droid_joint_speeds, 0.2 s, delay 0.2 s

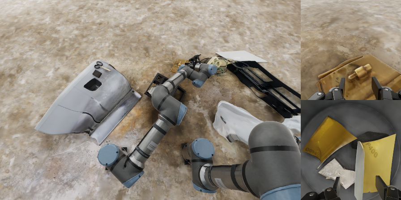R joints -188 -101 -116 -54 90 -54, -196 -732 98, 0 0 -100, -69 -73 0, 64. L joints -133 -165 -32 -54 142 -66, 743 -312 66, 69 45 -57, 55 -84 0, 50. Camera -118 36 1047, 47 -3 -88, -6 -100 0

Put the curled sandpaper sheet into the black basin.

[0.00, 0.31, 0.44, -0.75, 0.00, 0.00, 0.27, 0.00, 0.00, 0.00, 0.00, 0.00, 0.00, 0.43]
